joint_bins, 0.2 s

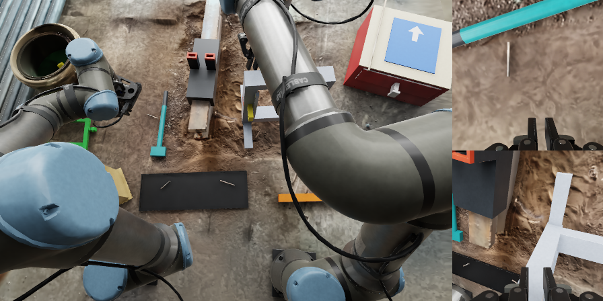R joints -71 -121 -65 -104 111 1, 598 -77 227, -39 23 -89, 19 -93 -32, 17. L joints -65 -104 -116 -49 96 -232, 502 366 61, -6 8 -99, -97 22 7, 12. Camera 159 -57 831, 27 6 -96, 8 -100 -4

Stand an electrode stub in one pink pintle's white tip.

139 148 98 165 141 95 49 115 116 133 131 130 123 36
